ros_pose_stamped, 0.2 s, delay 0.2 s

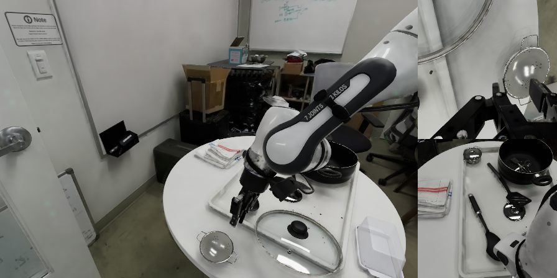R 672 243 105, 8 38 -92, -5 92 38, 34. Camera 434 606 598, 61 -64 -47, -72 -69 -1
pose: {position: {x: 0.6717, y: 0.2427, z: 0.1046}, orientation: {x: -0.017, y: 0.980, z: 0.194, w: 0.045}}
gripper: {position: 0.0342}

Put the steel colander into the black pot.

pose: {position: {x: 0.6803, y: 0.2371, z: 0.1011}, orientation: {x: -0.008, y: 0.980, z: 0.192, w: 0.048}}
gripper: {position: 0.0341}
